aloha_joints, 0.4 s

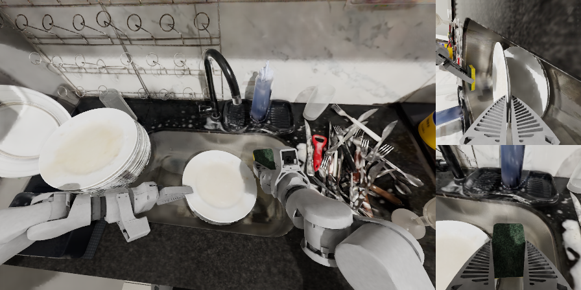R joints -60 -45 -26 -99 72 -57 -29, 666 -242 149, 65 12 -75, 17 -98 0, 63. L joints 63 43 36 -88 48 -38 -28, 553 14 131, 38 -71 -59, -27 53 -81, 5. Camera 406 -132 717, 49 9 -87, 9 -99 -6
[1.100, 0.749, 0.632, -1.537, 0.835, -0.656, -0.497, 0.04, -1.044, -0.782, -0.455, -1.733, 1.258, -0.990, -0.498, 0.53]

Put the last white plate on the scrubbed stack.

[1.115, 0.760, 0.615, -1.540, 0.830, -0.670, -0.448, 0.00, -0.995, -0.845, -0.397, -1.746, 1.321, -1.070, -0.478, 0.50]
